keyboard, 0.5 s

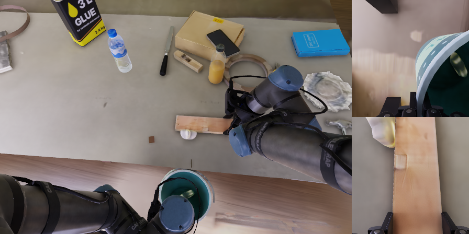R 150 739 372, -39 92 5, 11 -1 99, 60. L -21 828 49, 0 100 0, 11 0 99, 9. Camera 759, -5 87 49, 100 5 0

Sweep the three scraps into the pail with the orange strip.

R> a8 s74 x40 L> x9
